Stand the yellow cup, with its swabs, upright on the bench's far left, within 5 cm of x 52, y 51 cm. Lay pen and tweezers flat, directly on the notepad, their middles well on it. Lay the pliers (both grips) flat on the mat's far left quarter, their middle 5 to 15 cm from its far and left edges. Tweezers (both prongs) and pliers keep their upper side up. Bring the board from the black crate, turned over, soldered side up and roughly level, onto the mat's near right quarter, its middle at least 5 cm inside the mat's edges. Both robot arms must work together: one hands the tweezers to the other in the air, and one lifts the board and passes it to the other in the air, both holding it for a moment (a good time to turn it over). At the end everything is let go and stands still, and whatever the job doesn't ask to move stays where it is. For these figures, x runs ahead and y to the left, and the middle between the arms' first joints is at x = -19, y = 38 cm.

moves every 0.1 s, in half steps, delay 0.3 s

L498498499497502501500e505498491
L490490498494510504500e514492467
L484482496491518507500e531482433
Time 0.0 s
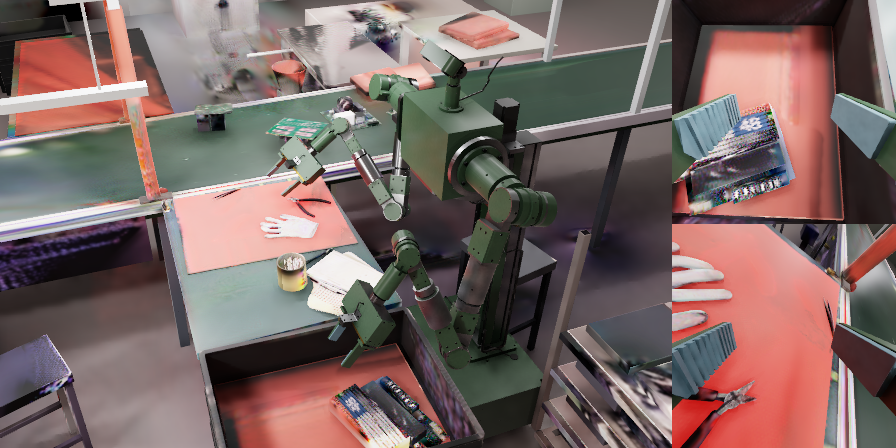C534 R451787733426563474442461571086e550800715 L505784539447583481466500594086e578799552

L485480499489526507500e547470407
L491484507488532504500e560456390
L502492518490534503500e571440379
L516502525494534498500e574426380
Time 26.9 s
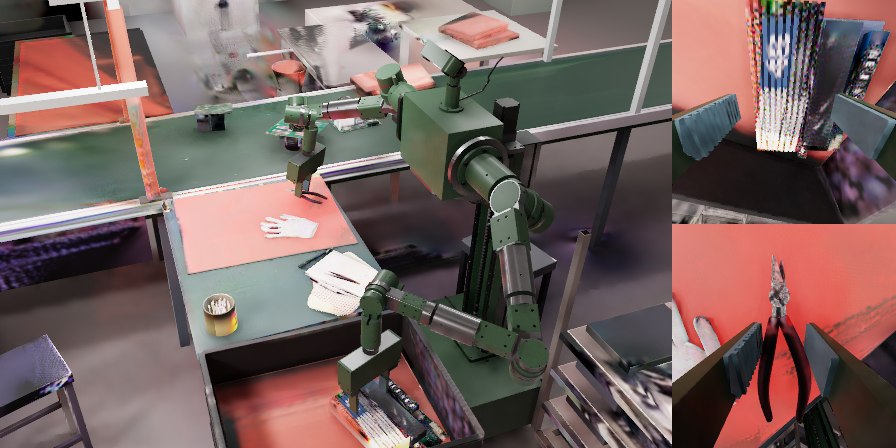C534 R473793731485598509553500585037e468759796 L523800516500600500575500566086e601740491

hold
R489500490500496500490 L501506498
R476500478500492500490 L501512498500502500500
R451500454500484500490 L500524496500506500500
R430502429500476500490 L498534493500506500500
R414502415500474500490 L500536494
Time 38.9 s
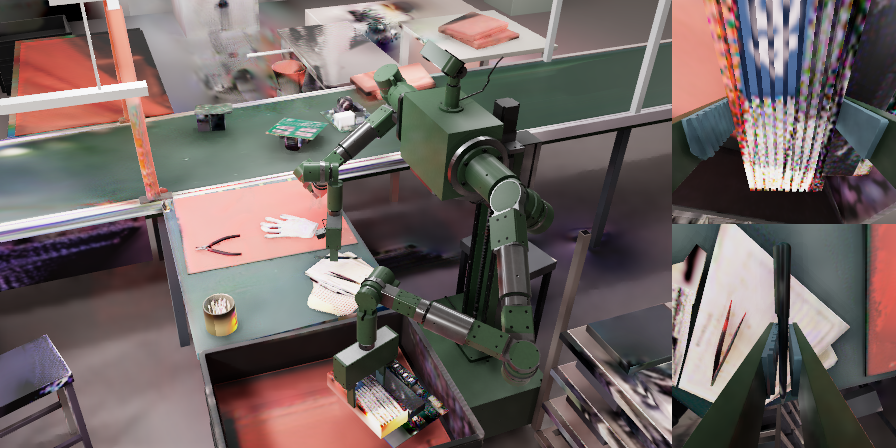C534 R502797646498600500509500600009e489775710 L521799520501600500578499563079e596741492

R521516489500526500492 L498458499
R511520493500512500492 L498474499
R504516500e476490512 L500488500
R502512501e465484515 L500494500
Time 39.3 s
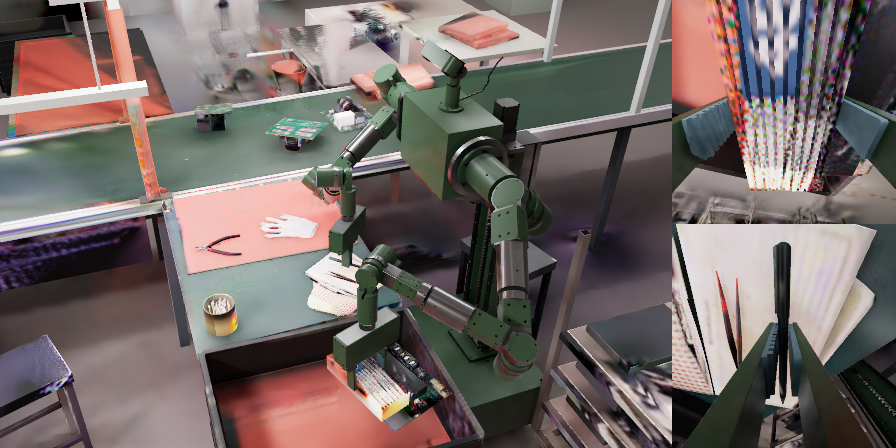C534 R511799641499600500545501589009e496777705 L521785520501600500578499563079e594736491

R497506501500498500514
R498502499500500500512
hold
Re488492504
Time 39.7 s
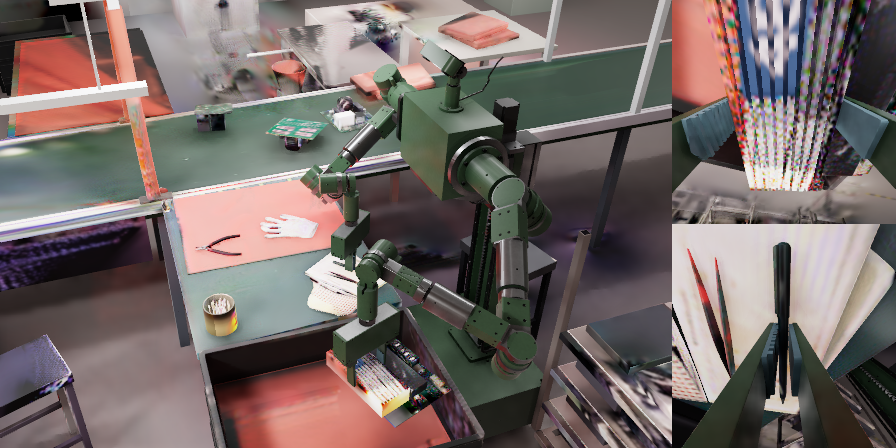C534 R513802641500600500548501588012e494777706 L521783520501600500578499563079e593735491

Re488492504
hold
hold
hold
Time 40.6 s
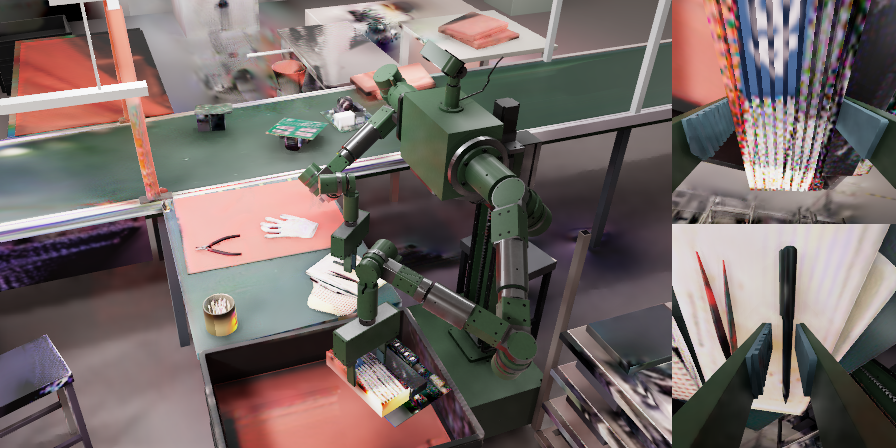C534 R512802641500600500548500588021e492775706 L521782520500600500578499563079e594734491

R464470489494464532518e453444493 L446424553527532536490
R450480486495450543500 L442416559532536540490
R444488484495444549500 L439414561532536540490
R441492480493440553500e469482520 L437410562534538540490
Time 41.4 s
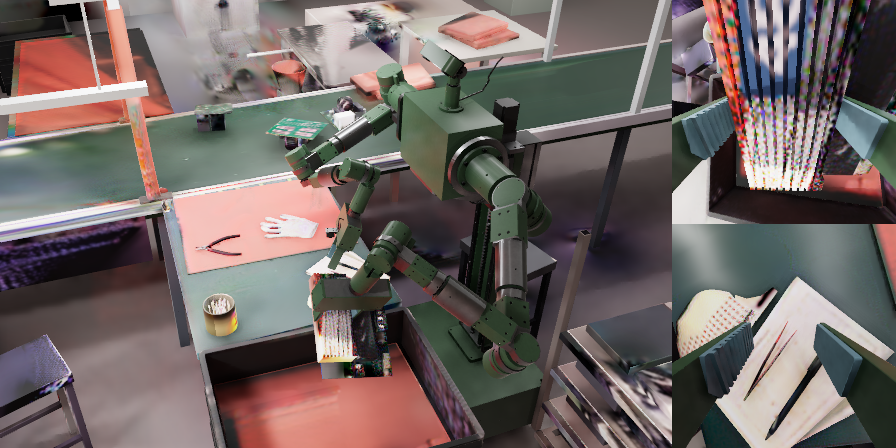C534 R499793636461591484495515599055e480761706 L502756539468585541594522527079e594735491

R443484487495446554500e495570599 L441408568536538541490
R450476492493452553500 L441410568537536539490
R458446504496464558500 L444416575540528536490
R464420517496478563500e513546562 L448420583543524533490
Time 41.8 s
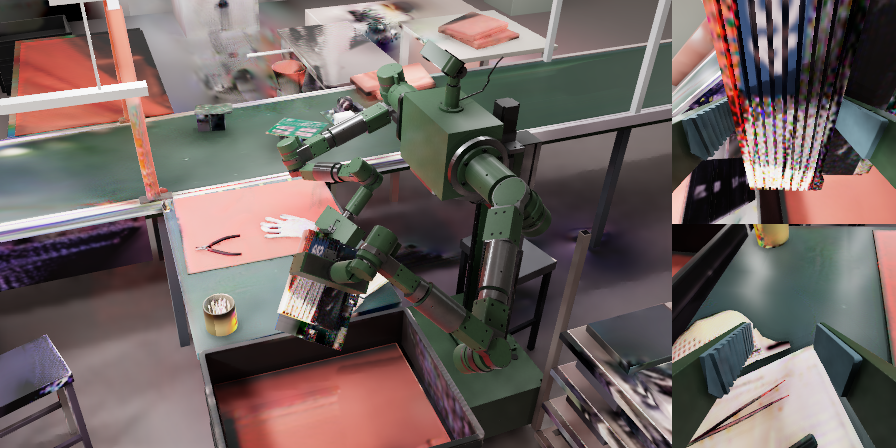C534 R485790631440565453442505581055e471762721 L487735553462557573587549507079e580744498

R477392521495488566500e521544540 L452426589548518531490
R481378529494496568500 L456432595550512527490e430574596
R484368530493496570500 L457434599552512528490e430576613
R484368530495496571500e510526555 L458436597552512528490
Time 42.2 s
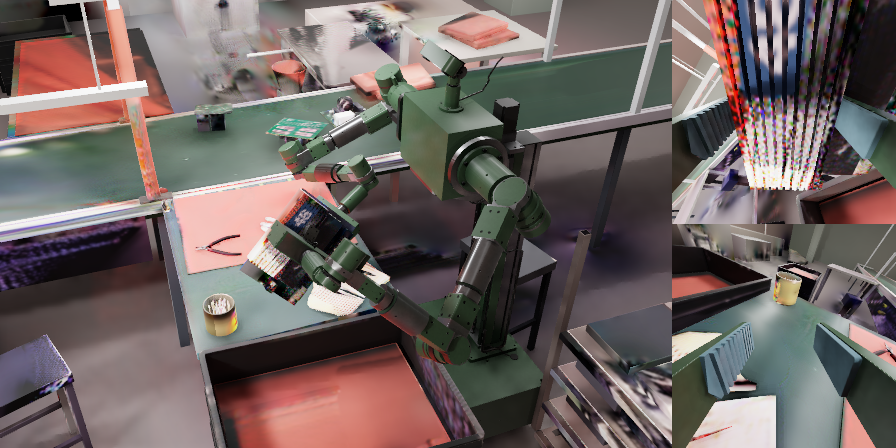C534 R477776633431534436428474565054e472773737 L475718570468522592571570508079e563753511

R482370532495496571500e505520568 L460436596552512526490
R483370534493496570500 L459434598555512525490
R484368532493498572500 L458434597554512526490
R482368532494498573500e474468582 L461434594552512526490
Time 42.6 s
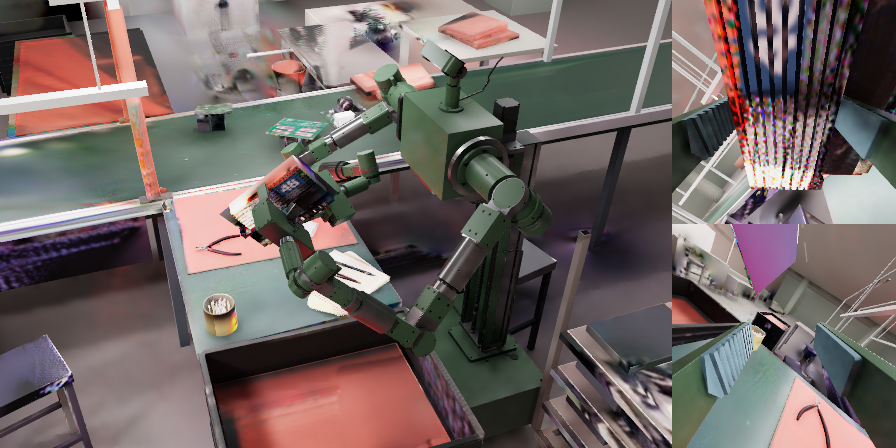C534 R474748639426491433449443564054e473777746 L466704590476480595557577530079e549766534

R485382529495498564500e476466581 L465440583547512522490
R486394527496498558500 L470448574542510520490
R490424520497498542500 L479462552529508515490
R493452512498500527500e506504534 L487474534518506509490
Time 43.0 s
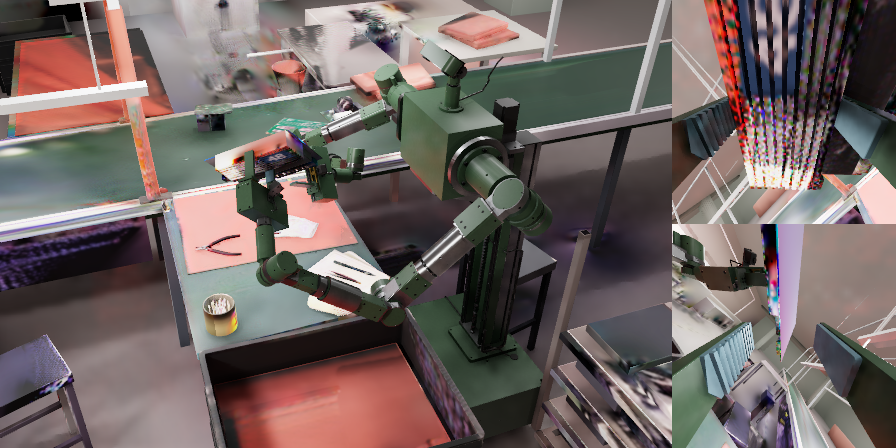C534 R471720645443452433482427566054e468773762 L456691610491442581545571555079e536770563

R497480503500500513500e517524517 L494484515509502503490
R497500503 L499494504
hold
hold
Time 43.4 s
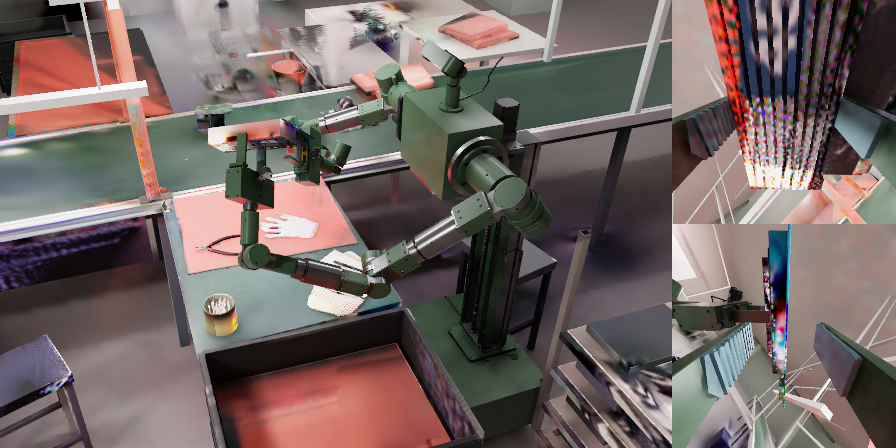C534 R470705649460437434502427568054e465767771 L452685620501428569541563566079e529765579

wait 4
R496494492
R492488486
R483474472e510518472
R478462462498498499500e513524460
R476460457
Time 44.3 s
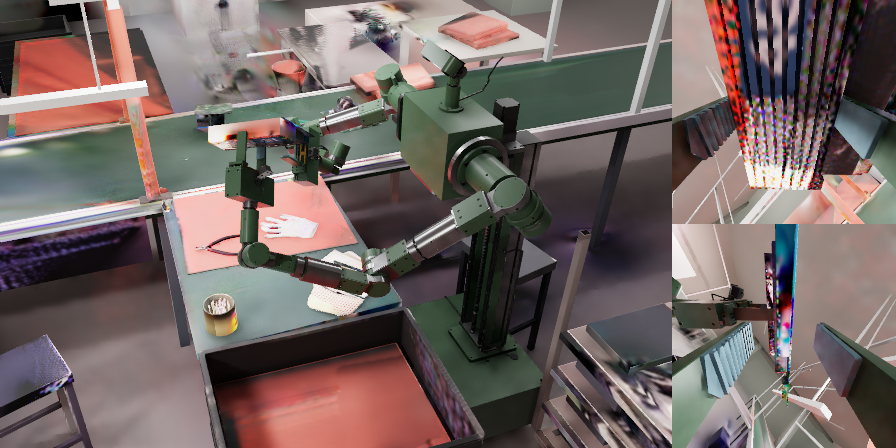C534 R469705648459437434503427568054e466768771 L452684620501427569541563566079e529765580

R474458454
R480464463e505508457
R485472471e518526464
R491486484
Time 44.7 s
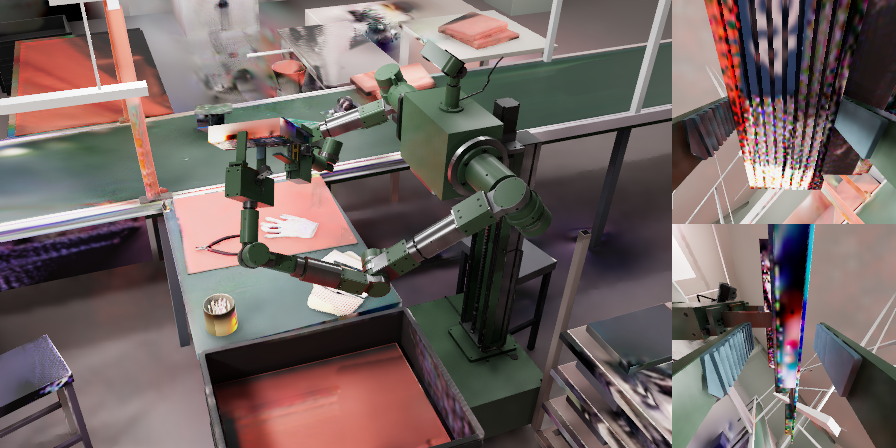C534 R464698640460437434502427568054e466770764 L452684620501427569541563566079e529765580

R495490492
R500494496501498498460e524530488
R500500500501500498460e534544489
R497504501499500497461
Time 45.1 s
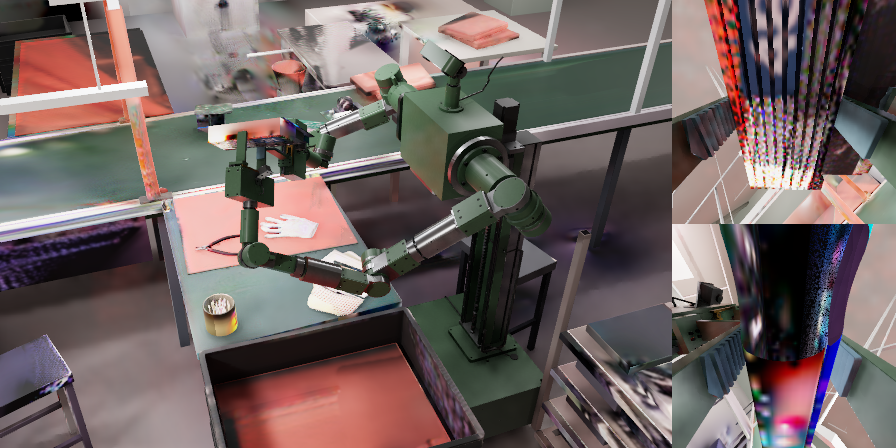C534 R461692635460437434502427569054e467771757 L452684620501427569541563566079e529765580

R500500500500500500475
R500500500500500500475
R500500500500500500475e512514496
Re512514496
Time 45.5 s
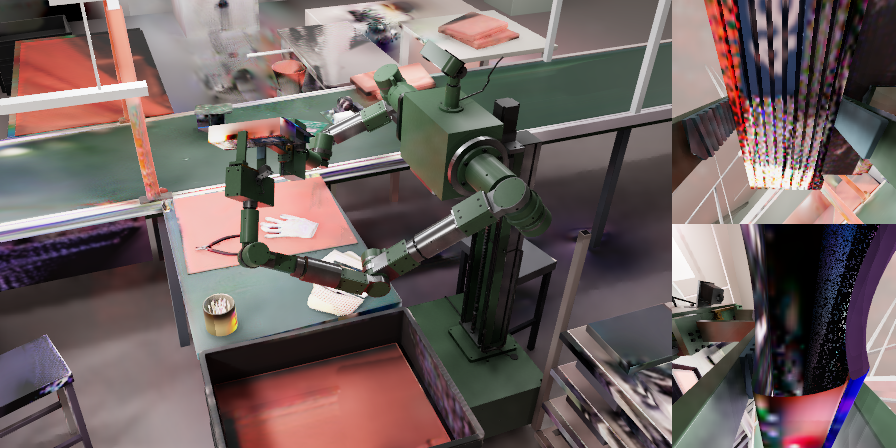C534 R461692634460437433501427568025e471776755 L452684620501427569541563566079e529765580

hold
hold
hold
hold
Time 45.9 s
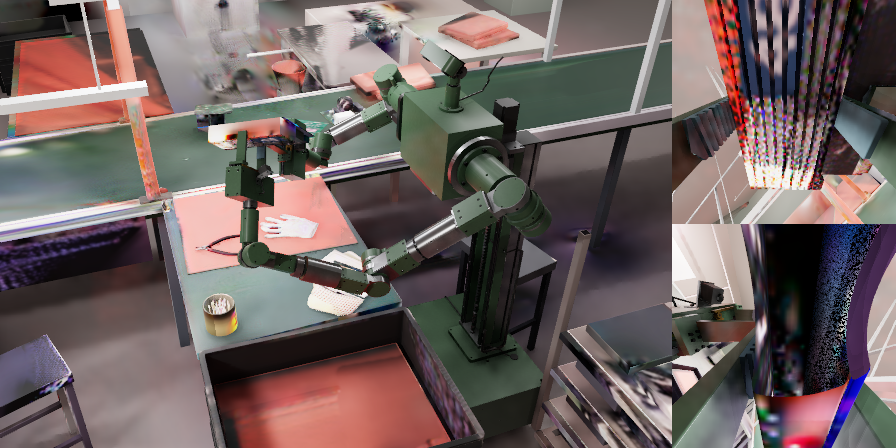C534 R460692634460437433501427568025e472777754 L452684620501427569541563566079e529765580

R500498500
R500496500
R500494500 L499500502500500500514
R500494500e516518491 L499500502500500500508e502500477
R500496500e521522491 L502500501500500500505e502500471
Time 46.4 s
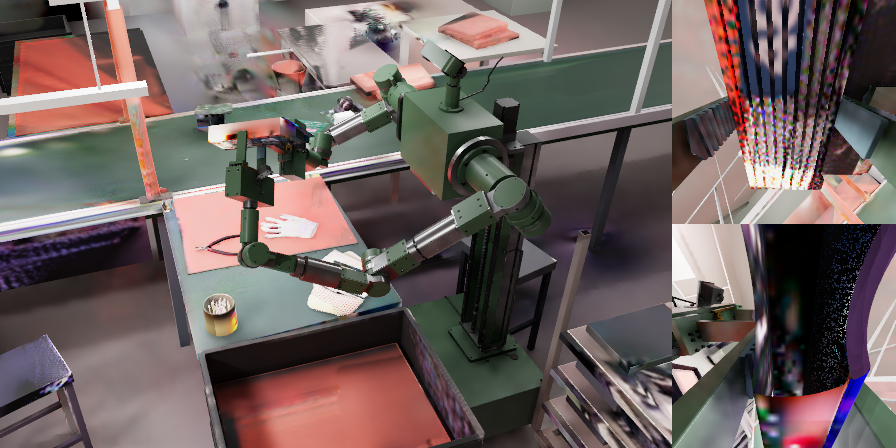C534 R460692634460437433501427568025e473777754 L452684620501427569541563566079e529765580

R500496500 L500504500
R499494502 L500510494
R501494503 L500518487
R500492504e510510497 L498532471
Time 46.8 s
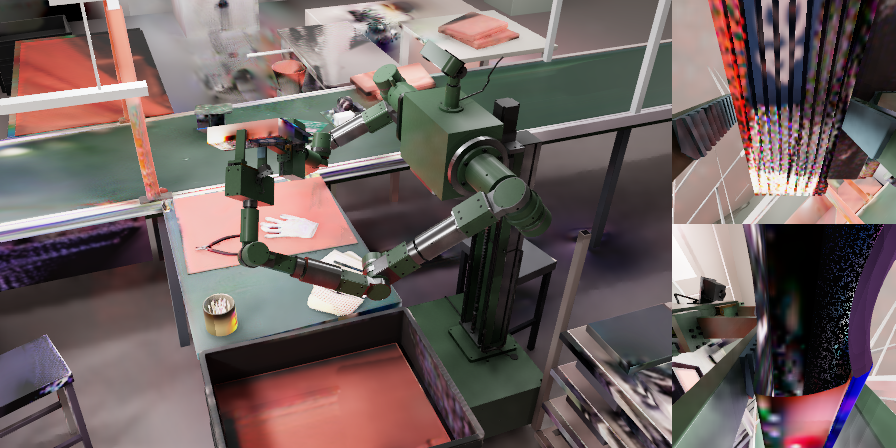C534 R460692634459438433500426568025e475780753 L452683619501427568541562567088e529765577

R501490509e511512498 L498542461e510506457
R500492513 L505544453e514512452
R501494515501500503490 L510542450
R498508533511504506490 L519536449
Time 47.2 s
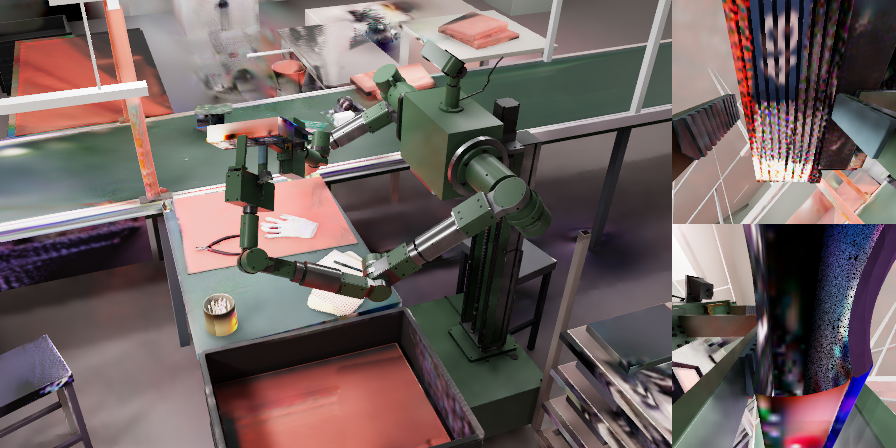C534 R460691634459438433500426567025e475780754 L453687616502427568541563566087e530765575

R493524553518508509490 L524530447
R489544575527512512490e486472623 L526526448
R485560593533514514490e497466651 L524524451
R488568602538514514490 L518520462
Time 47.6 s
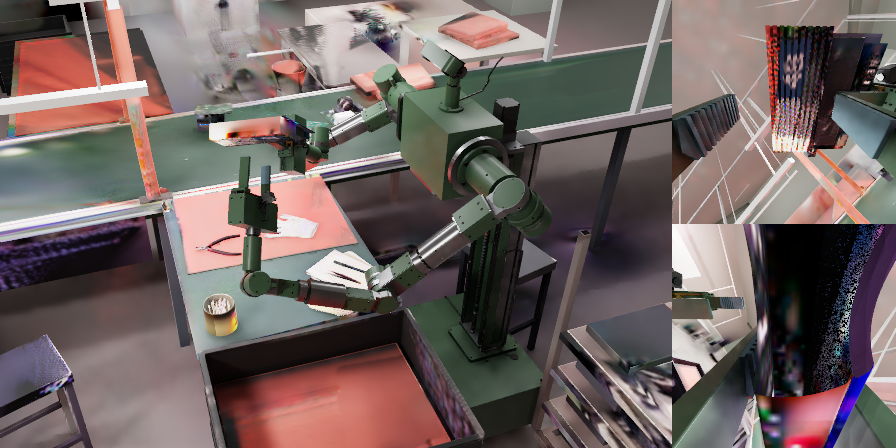C534 R460693640459441430503423564025e473778762 L456695605502427568541563566087e533769568

R481570604539518516490 L511512476
R483568604538516518490e543448659 L506504489
R480570606539516516490e565452652
R491572603534516511490
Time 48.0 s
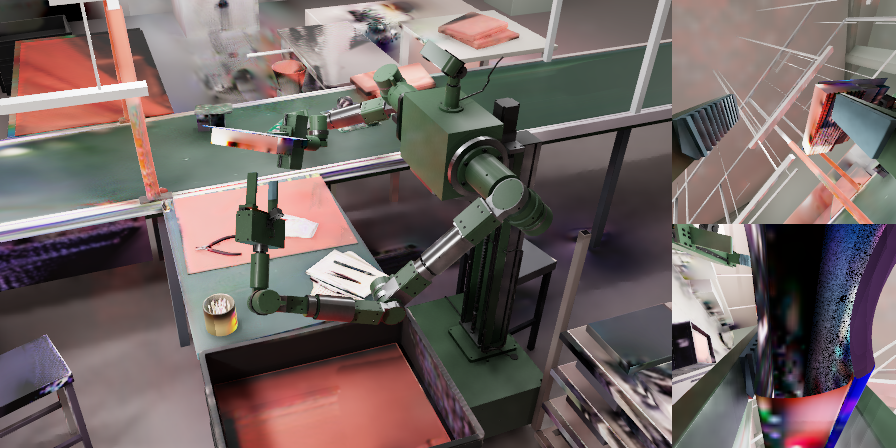C534 R457706659457456421516410541025e473768792 L461699596502427568541563566087e537773564

R497572601529518509490
R509578597518520503490e599492594
R519582592510522495490e608510576
R527588589504522489490
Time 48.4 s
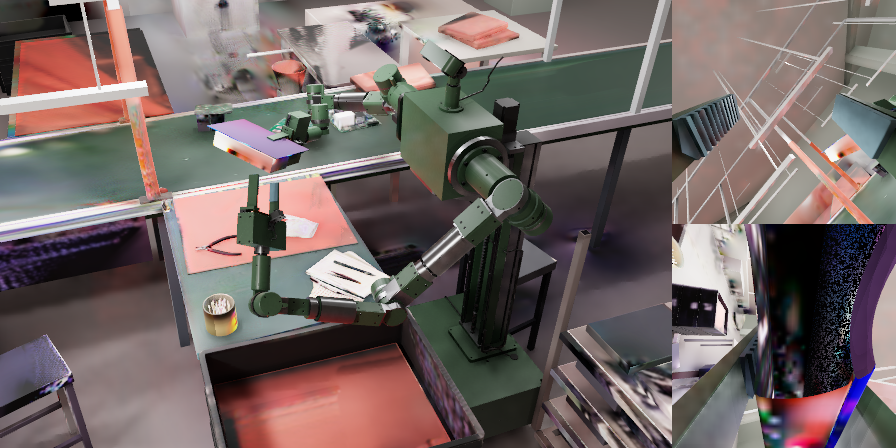C534 R455722681451473417528405514025e486758823 L461699595502427568541563566087e538773563

R531586588500522487490
R531588588500524487490
R531588588502524488490
R534588587502522488490
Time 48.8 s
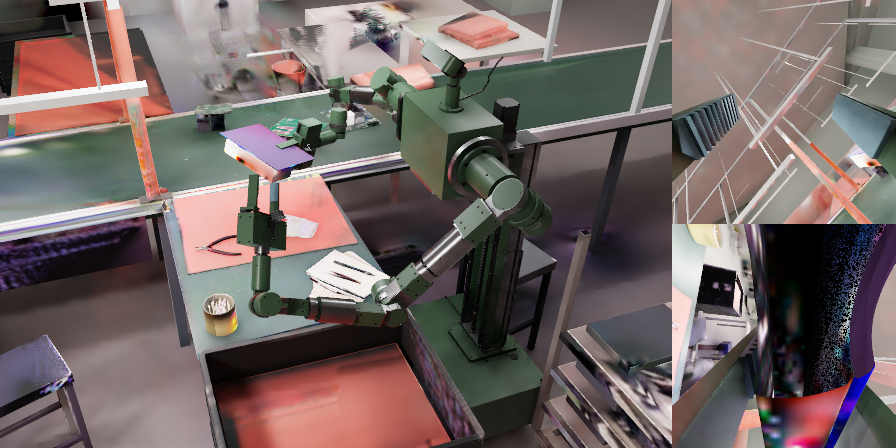C534 R459739701437481425524403504025e507757839 L461699595502427568541563566087e538773562

R535586583500522487490e578482531
R536588588500524487490e574484525
R536588588500524487490
R534584585500522487490
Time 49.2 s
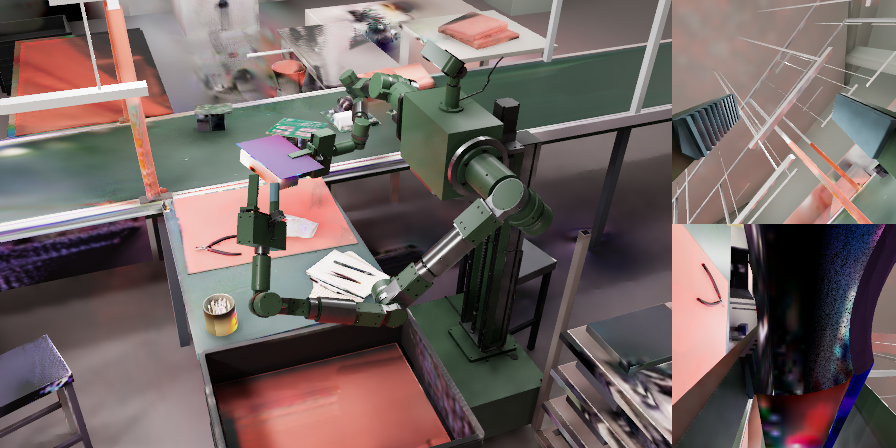C534 R466757720424487437515401501025e524753848 L461699595502427568541563566087e538773562

R534584585500522487490
R530578573500518489490
R527572565501516492490e550502504
R518560543502512494490e548512498
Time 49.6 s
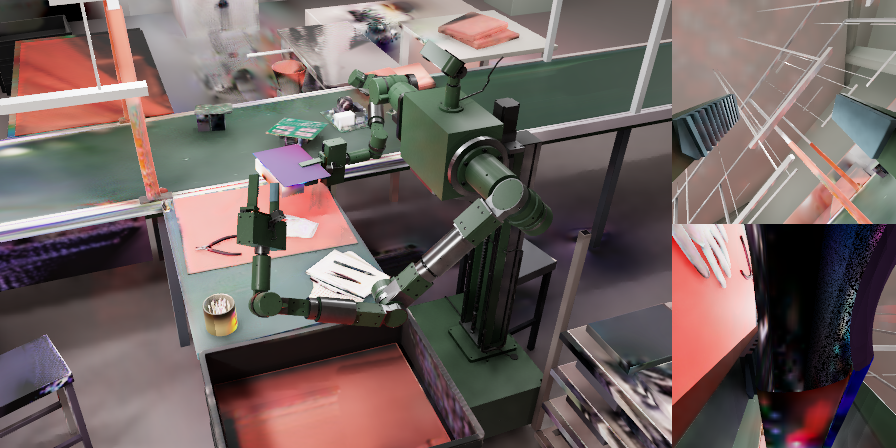C534 R473776739413495451505400500025e536750852 L461699595502427568541563566087e538773562

R514552525500508496490
R505536508
R501530503
R500520500
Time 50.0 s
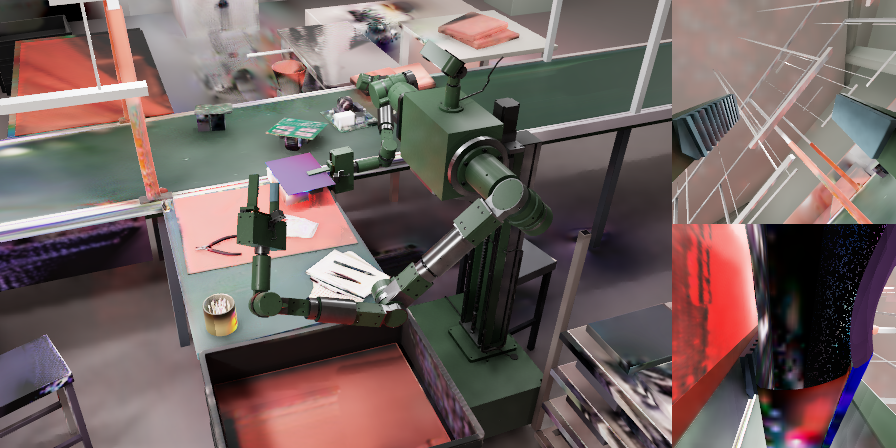C534 R478791750408501461499400500025e544751852 L461699595502427568541563566087e538773562

R500514500e523508496
R500508500e524504498
R502506501
R502504501500500500514
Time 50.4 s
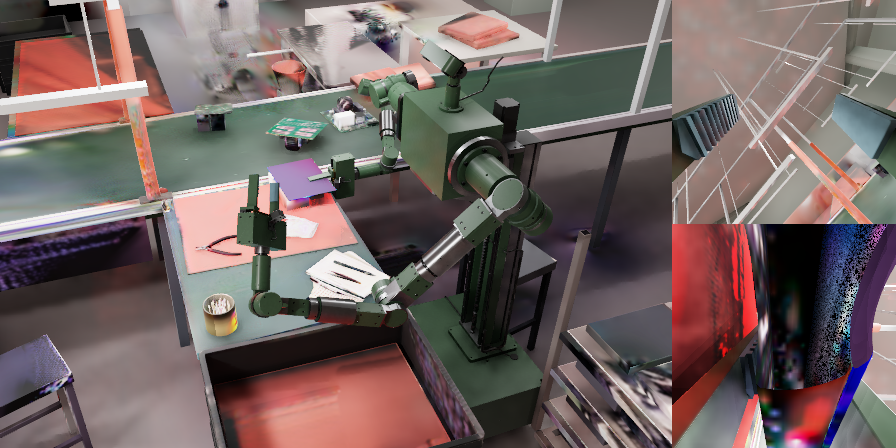C534 R478796751408500462500400500025e546754851 L461699595502427568541563566087e538773562

R500502500500500500508
hold
hold
hold
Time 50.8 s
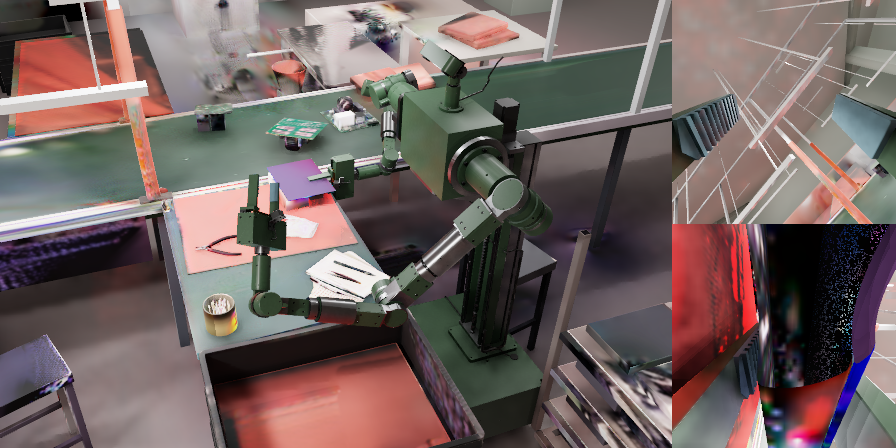C534 R478796751408499462501400501032e548755851 L461699595502427568541563566087e538773562

hold
R508500503
R513500505
R528502510
R541500517
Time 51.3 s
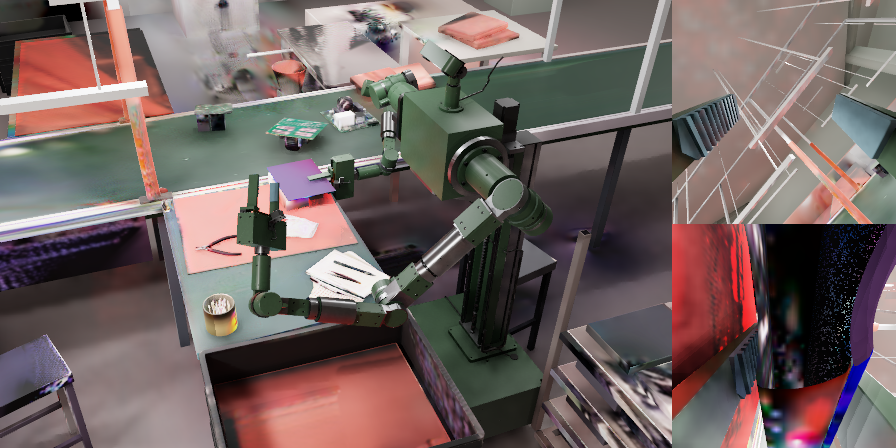C534 R478796751408499462501400501033e548755851 L461699595502427568541563566087e538773562

R552502521
R561502525e535474509
R556502523e538476508
R549502518
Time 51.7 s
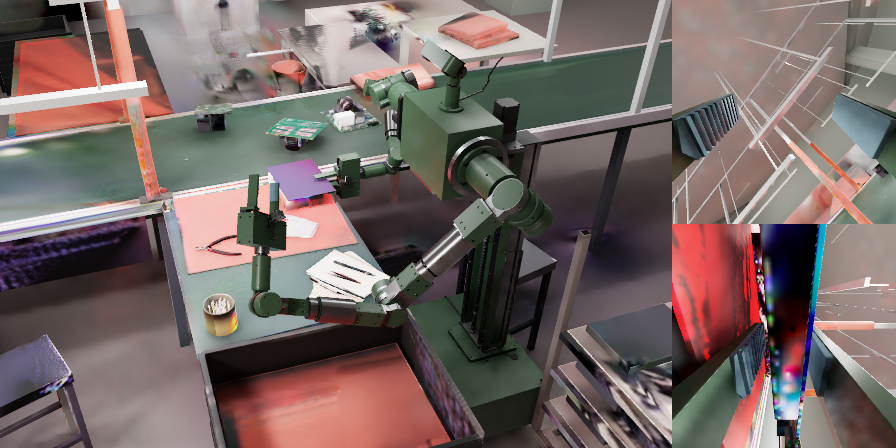C534 R485796754408498462501400501033e551753851 L461699595502427568541563566087e538773562

R534502513
R521502508
R509502505e516492502
Re515492501
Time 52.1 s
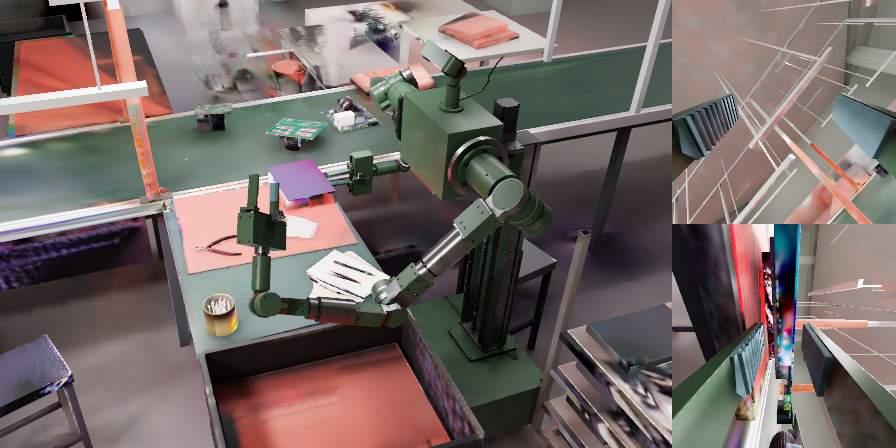C534 R496796758408498462501400501033e556749853 L461699595502427568541563566087e538773562

hold
hold
hold
hold
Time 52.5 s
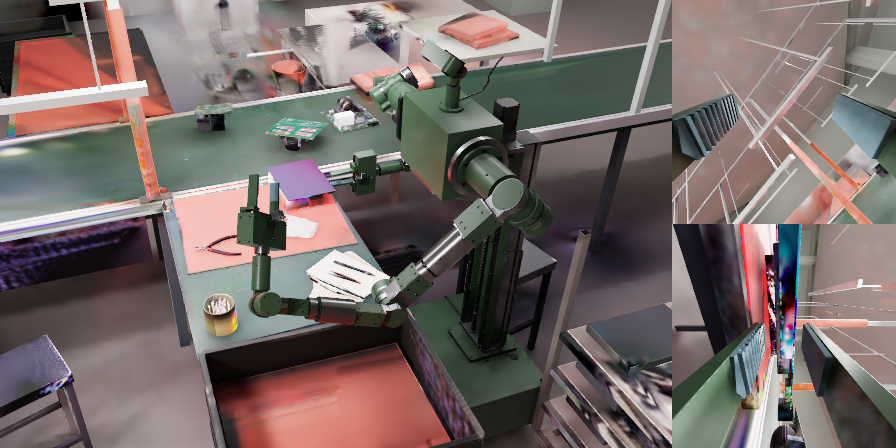C534 R498797759408499462501400501033e559748853 L461699595502427568541563566087e538773562

hold
hold
hold
hold
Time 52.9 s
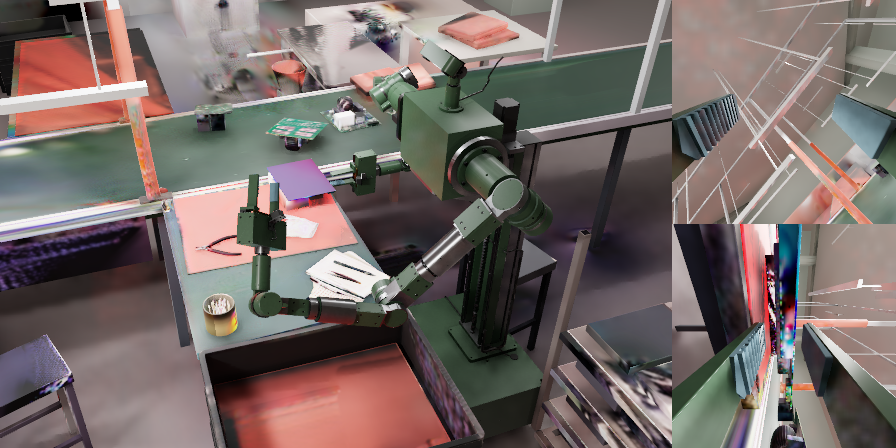C534 R498797759408499462501400501033e559748853 L461699595502427568541563566087e538773562

hold
hold
hold
hold
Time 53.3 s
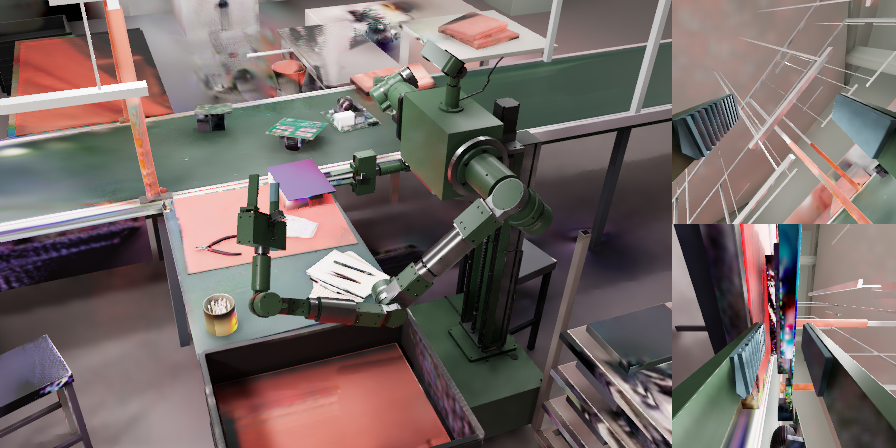C534 R498797759408499462501400501033e559748853 L461699595502427568541563566087e538773562

hold
hold
hold
hold
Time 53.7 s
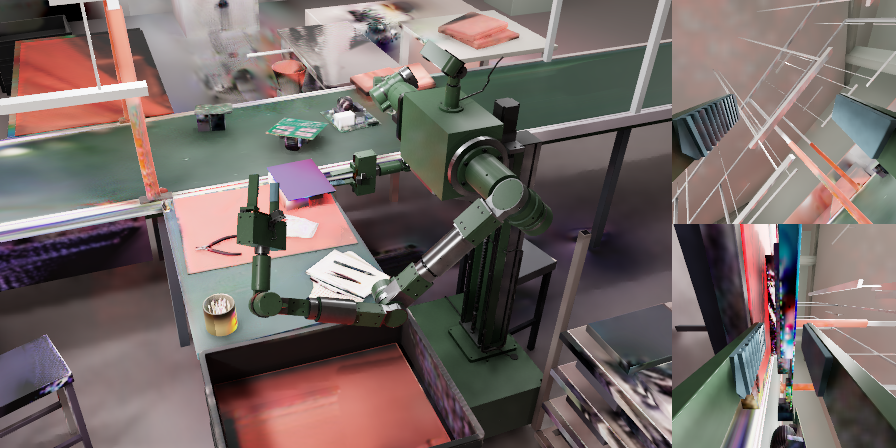C534 R498797759408499462501400501033e559748853 L461699595502427568541563566087e538773562

done
